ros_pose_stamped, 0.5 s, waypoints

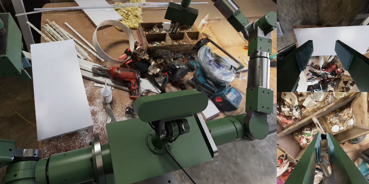R 681 -328 126, 3 0 -100, -45 -89 -1, 11. L 387 354 267, 1 0 -100, 100 6 1, 47. Base. Head 0 48. Camera -1 148 735, 46 -25 -85, -24 -96 14
right_pose: {position: {x: 0.6813, y: -0.3277, z: 0.1260}, orientation: {x: -0.973, y: 0.229, z: -0.013, w: 0.001}}
right_gripper: {position: 0.0113}
left_pose: {position: {x: 0.3869, y: 0.3543, z: 0.2673}, orientation: {x: 0.687, y: 0.727, z: 0.003, w: 0.003}}
left_gripper: {position: 0.0467}
base: {forward: 0.0000, left: 0.0000, turn_left: 0.000}
head: {pan: 0.000, tilt: 0.834}

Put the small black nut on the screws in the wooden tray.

right_pose: {position: {x: 0.6725, y: -0.3957, z: 0.1095}, orientation: {x: -0.972, y: 0.235, z: 0.000, w: 0.001}}
right_gripper: {position: 0.0000}
left_pose: {position: {x: 0.3869, y: 0.3542, z: 0.2674}, orientation: {x: 0.687, y: 0.727, z: 0.003, w: 0.003}}
left_gripper: {position: 0.0465}
base: {forward: 0.0000, left: 0.0000, turn_left: -0.009}
head: {pan: 0.000, tilt: 0.832}
